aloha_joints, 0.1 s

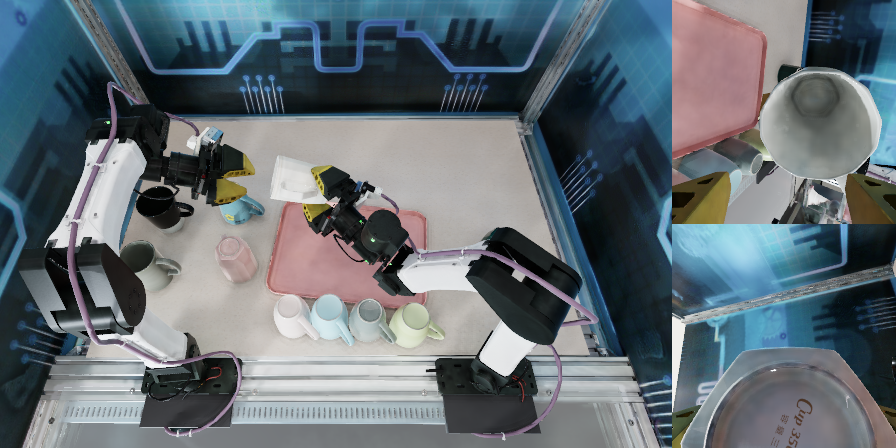R joints 51 99 41 68 7 103, 318 54 251, 71 68 17, -6 30 -95, 76. L joints 5 93 88 -79 64 -8, 308 177 278, 11 -89 -45, 8 -44 89, 60. Camera -115 0 850, 50 1 -87, 0 -100 -1
[0.083, 1.622, 1.530, -1.373, 1.118, -0.145, 0.64, 0.887, 1.725, 0.711, 1.185, 0.123, 1.802, 0.82]

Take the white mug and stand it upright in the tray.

[0.075, 1.578, 1.549, -1.362, 1.166, -0.156, 0.64, 0.899, 1.698, 0.696, 1.289, 0.153, 1.820, 0.57]
